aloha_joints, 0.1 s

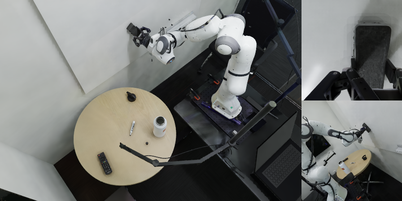R joints 40 10 -15 -127 -148 131 130, 681 234 467, 100 3 -1, -4 86 -51, 48. Camera -226 870 1582, 35 -30 -89, -65 -76 0
[0.692, 0.169, -0.258, -2.215, -2.589, 2.289, 2.271, 0.55]

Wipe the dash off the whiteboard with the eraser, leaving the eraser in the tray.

[0.670, 0.133, -0.276, -2.244, -2.609, 2.293, 2.286, 0.09]
